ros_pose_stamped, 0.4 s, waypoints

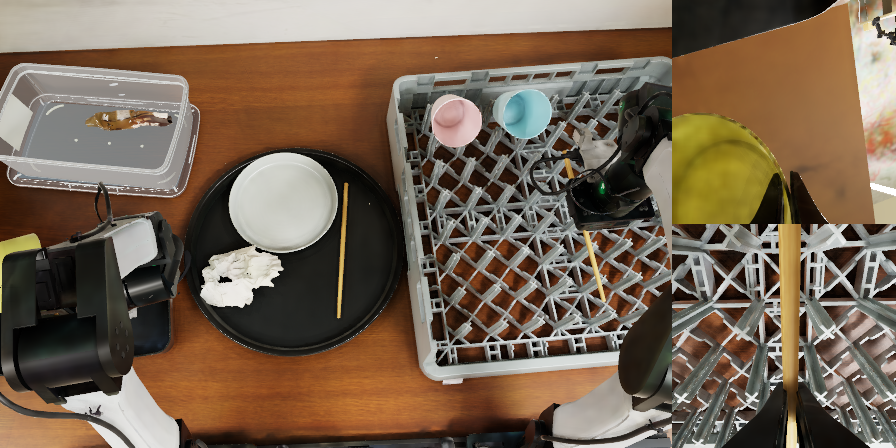R 317 -342 128, 0 0 -100, 3 -100 0, 7. L 214 445 134, -19 98 -10, -96 -17 23, 7. Camera 32 28 894, 36 -1 -93, -4 -100 -1
right_pose: {position: {x: 0.3174, y: -0.3416, z: 0.1285}, orientation: {x: 1.000, y: 0.016, z: -0.002, w: 0.001}}
right_gripper: {position: 0.0067}
left_pose: {position: {x: 0.2138, y: 0.4450, z: 0.1335}, orientation: {x: -0.515, y: 0.536, z: 0.563, w: 0.361}}
left_gripper: {position: 0.0065}

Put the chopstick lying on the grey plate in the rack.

right_pose: {position: {x: 0.3131, y: -0.3377, z: 0.1138}, orientation: {x: 1.000, y: 0.015, z: -0.001, w: 0.002}}
right_gripper: {position: 0.0000}
left_pose: {position: {x: 0.2123, y: 0.4447, z: 0.1341}, orientation: {x: -0.515, y: 0.537, z: 0.564, w: 0.358}}
left_gripper: {position: 0.0000}
